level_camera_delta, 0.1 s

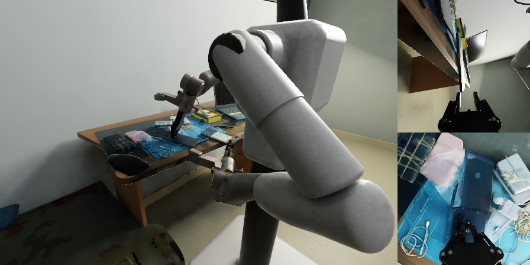R -118 357 791, -36 92 15, 37 0 93, 15. L 126 370 700, 18 0 98, 15 -99 -2, 31. Camera 381, 0 40 92, 100 0 0

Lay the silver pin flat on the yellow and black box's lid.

R502503500500500500489 L500500500500500500499
